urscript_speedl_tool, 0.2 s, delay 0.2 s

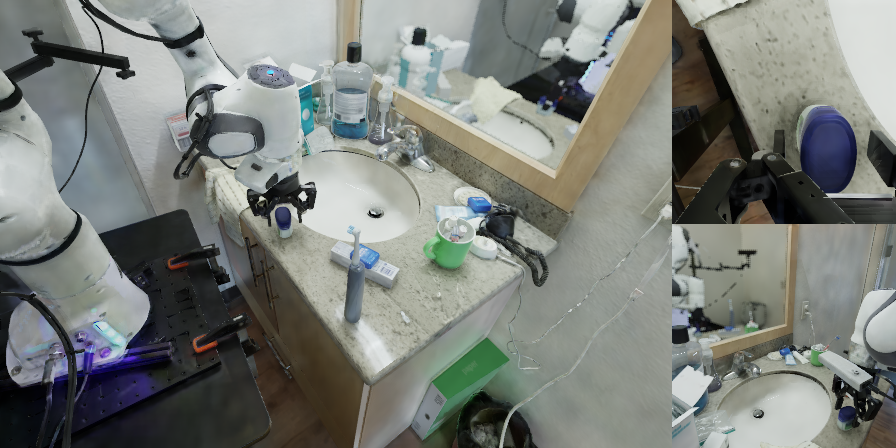R -103 568 597, -3 99 12, 98 0 20, 64. Camera 606, 1 70 72, 100 -2 0

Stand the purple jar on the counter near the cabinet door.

speedl(in_tool([0.032, 0.000, -0.233, 0.01, 0.00, -0.01]), a=5)
rq_move(72)
